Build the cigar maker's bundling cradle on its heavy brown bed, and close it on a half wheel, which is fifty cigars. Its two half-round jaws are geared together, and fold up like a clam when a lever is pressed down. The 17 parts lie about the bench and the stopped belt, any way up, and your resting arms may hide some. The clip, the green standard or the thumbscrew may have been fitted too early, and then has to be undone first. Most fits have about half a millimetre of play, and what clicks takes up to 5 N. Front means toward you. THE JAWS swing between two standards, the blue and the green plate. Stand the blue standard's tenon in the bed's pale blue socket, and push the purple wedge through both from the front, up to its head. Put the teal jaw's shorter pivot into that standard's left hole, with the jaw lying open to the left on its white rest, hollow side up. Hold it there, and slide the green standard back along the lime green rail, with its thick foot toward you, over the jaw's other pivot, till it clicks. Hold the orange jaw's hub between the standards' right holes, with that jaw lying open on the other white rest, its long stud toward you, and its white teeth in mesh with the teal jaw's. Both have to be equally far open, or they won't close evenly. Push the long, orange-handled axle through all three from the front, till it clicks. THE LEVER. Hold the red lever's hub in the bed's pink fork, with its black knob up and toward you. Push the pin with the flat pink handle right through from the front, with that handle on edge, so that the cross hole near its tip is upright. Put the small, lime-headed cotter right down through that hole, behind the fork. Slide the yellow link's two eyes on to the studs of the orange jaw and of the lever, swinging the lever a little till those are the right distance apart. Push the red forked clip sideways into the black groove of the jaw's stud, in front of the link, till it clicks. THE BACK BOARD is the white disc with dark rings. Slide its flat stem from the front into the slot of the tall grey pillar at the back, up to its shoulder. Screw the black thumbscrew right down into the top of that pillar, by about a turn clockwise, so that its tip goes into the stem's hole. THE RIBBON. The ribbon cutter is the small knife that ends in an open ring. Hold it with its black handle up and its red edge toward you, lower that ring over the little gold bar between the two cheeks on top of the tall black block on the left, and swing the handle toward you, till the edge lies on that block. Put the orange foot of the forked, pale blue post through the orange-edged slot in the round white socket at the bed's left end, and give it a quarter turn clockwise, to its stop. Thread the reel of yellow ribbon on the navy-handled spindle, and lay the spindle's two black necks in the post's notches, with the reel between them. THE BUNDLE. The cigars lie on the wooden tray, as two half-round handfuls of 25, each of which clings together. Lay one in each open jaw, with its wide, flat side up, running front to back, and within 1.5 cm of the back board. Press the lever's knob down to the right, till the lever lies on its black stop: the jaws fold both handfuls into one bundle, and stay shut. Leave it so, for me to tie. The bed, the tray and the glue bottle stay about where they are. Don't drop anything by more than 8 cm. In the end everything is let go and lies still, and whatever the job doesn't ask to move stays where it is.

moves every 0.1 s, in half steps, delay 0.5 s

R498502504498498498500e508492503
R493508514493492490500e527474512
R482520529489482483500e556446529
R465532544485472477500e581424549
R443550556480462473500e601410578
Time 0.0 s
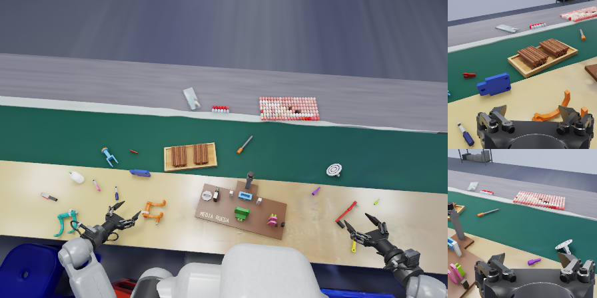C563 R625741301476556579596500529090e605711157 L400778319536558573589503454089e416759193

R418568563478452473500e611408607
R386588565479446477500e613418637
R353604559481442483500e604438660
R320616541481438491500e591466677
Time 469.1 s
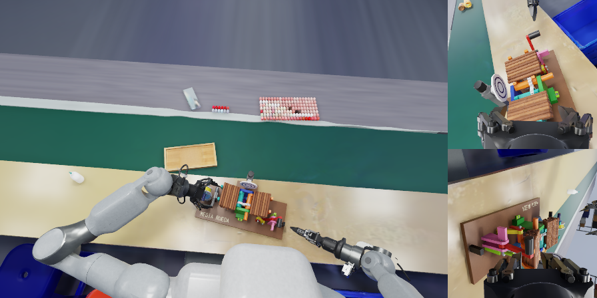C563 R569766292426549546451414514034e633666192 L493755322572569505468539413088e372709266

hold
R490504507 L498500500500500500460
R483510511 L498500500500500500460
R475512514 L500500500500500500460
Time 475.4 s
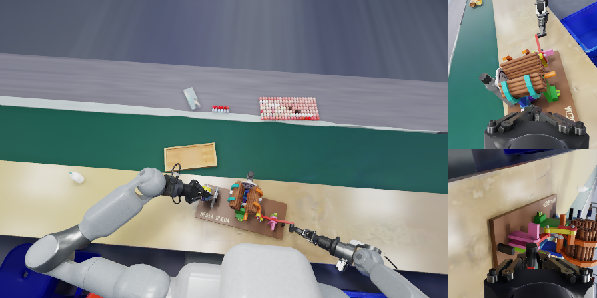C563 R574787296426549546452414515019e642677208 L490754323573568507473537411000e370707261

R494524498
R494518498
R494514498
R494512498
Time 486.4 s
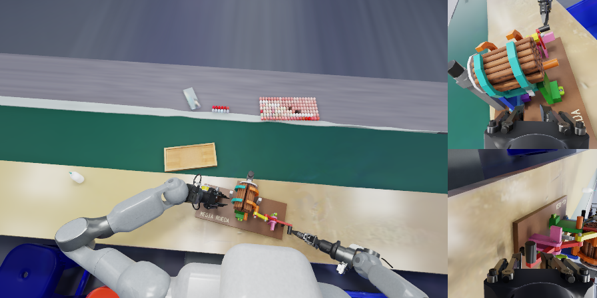C563 R578798293426548546452413514033e644682214 L506782324573568506473537411029e378720274

R508496496 L494488500
R506496496 L496488500
R506496498 L496490500
R506496498 L496490502
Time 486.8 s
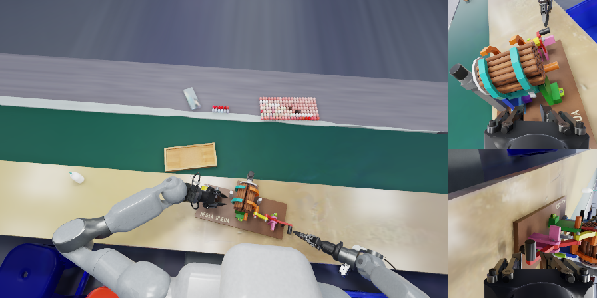C563 R580796292426548546452413514033e644681213 L505779324573568506473537411029e377718273

R506496496 L494490502
R506496496 L496488502
R506496496 L496490502
R506496498 L496490500
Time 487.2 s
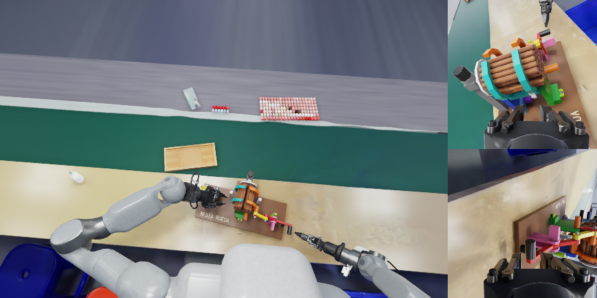C563 R581796291426548546452413514033e643680212 L505777324573568506473537411029e377717273

R508496498 L494490500
R508496496 L496490502
R506498496 L496490502
R504498498 L496492502
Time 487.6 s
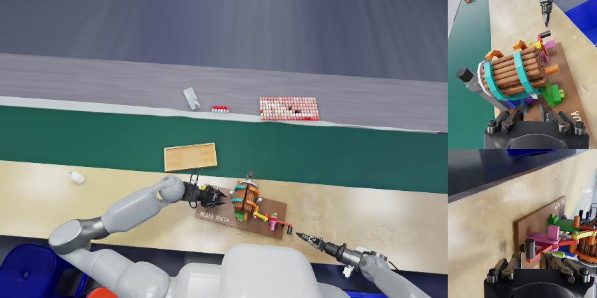C563 R582795290426548546452413514033e643679211 L504775324573568506473537411029e376717272

L496496502
hold
hold
hold
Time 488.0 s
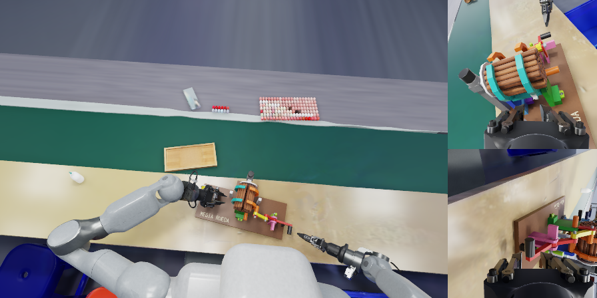C563 R584794289426548546452413514033e643679211 L503773324573568506473537411029e376716272

hold
hold
hold
hold
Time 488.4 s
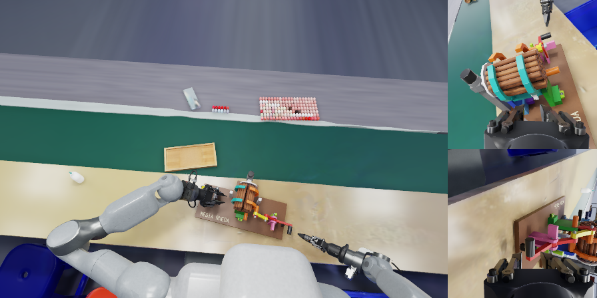C563 R584794289426548546452413514033e643678211 L503772324573568507473537411029e376716272

hold
hold
hold
hold
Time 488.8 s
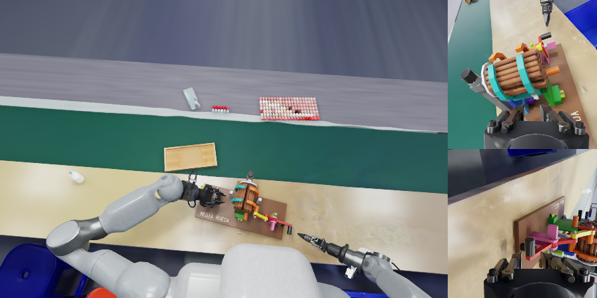C563 R584794289426548546452413514033e643678211 L503772324573568507473537411029e376716272

hold
hold
hold
hold
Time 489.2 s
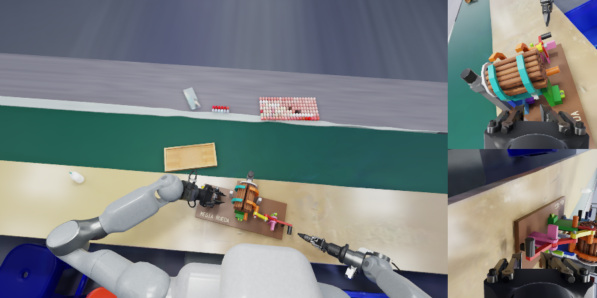C563 R584794289426548546452413514033e643678211 L503772324573568507473537411029e376715272

done
